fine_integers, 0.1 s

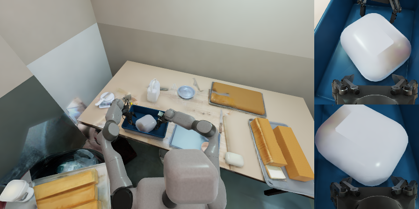R 645 57 22, 19 41 -89, 94 -34 4, 89. L 662 243 78, 2 -46 -89, -100 3 -4, 89. Camera -73 71 1213, 64 -3 -77, -2 -100 2
64532,5684,2214,-23208,-16483,-5913,8940,66189,24348,7821,19291,-20045,5065,8940

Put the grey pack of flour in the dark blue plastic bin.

62509,7405,2229,-24607,-14689,-6272,8940,64695,25473,13549,18889,-19646,5745,8940
